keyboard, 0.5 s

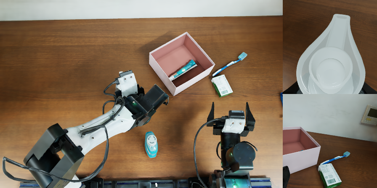R 280 727 249, 13 5 99, 96 -24 -11, 98. L -73 782 337, -38 58 72, 91 8 41, 42. Camera 920, -1 93 37, 100 1 0

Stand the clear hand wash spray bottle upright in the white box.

L> f2 x12
